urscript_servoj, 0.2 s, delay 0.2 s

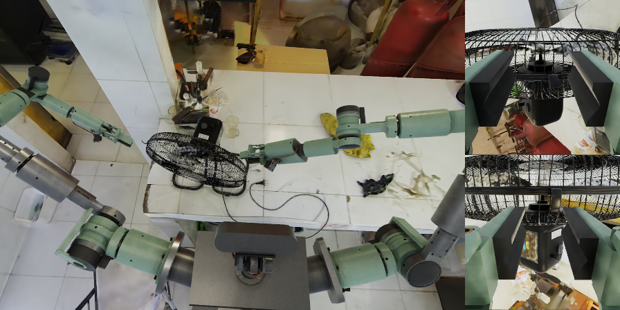R joints 50 59 -23 -115 115 19 -75, 308 12 439, 16 76 -63, 3 63 78, 27. L joints -76 32 -77 86 -15 93 -144, 374 449 390, -23 -85 -47, 26 41 -88, 39. Camera -114 37 1235, 47 3 -88, 6 -100 0
servoj([0.8666, 1.0265, -0.4033, -2.0058, 1.9988, 0.3252, -1.3151]) # right
rq_move(164) # right
servoj([-1.3222, 0.5550, -1.3425, 1.5015, -0.2705, 1.6289, -2.5057]) # left
rq_move(124) # left

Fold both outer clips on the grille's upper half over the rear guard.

servoj([0.8795, 1.0789, -0.3891, -1.9614, 2.0333, 0.3723, -1.3059]) # right
rq_move(224) # right
servoj([-1.2813, 0.5230, -1.3843, 1.5185, -0.2744, 1.6033, -2.5019]) # left
rq_move(207) # left
